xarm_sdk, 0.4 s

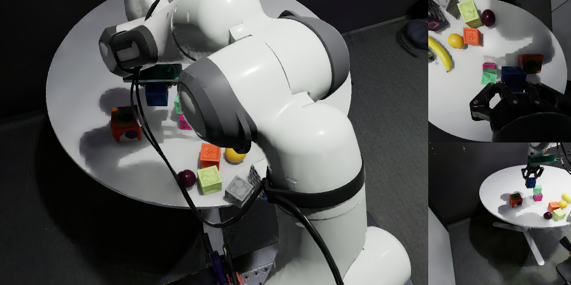R 646 105 170, 1 2 -100, 33 94 2, 46. Camera -75 213 1025, 50 -19 -84, -35 -94 0
arm.set_servo_cartesian([645.8, 105.2, 169.9, 178.8, 0.3, 160.5])
arm.set_gripper_position(443)

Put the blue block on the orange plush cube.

arm.set_servo_cartesian([661.8, 203.4, 146.3, 179.8, -0.1, 166.7])
arm.set_gripper_position(57)
